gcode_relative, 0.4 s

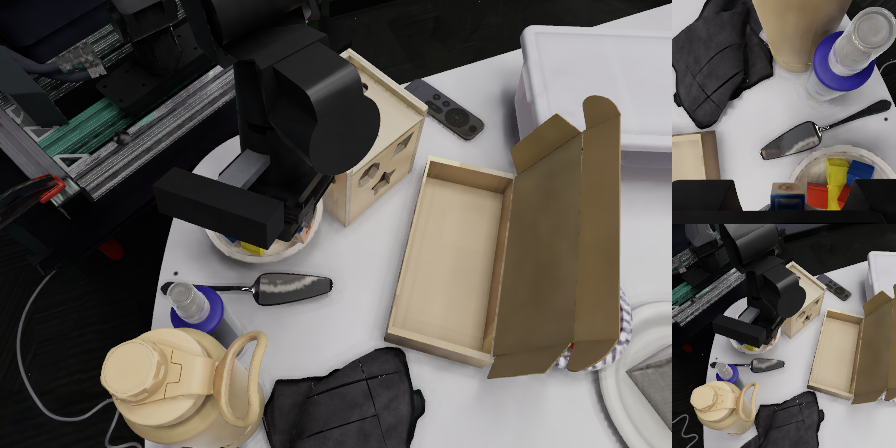R 374 -82 145, 18 -30 -94, -94 -34 -7, 26. Camera 563 -229 582, -30 34 -89, 75 67 0

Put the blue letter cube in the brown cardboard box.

G91 G1 X57.0 Y14.5 Z-5.6 A1.4 B-2.5 C4.8 S0.0
